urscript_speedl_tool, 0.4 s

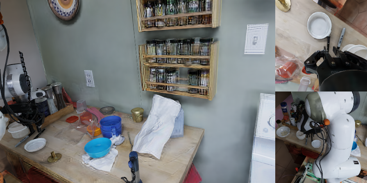R -572 478 850, 0 100 -1, -100 0 7, 36. Camera 521, -3 34 94, 100 9 0

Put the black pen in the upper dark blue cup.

speedl(in_tool([-0.001, 0.000, 0.029, 0.00, 0.00, 0.00]), a=5)
rq_move(151)
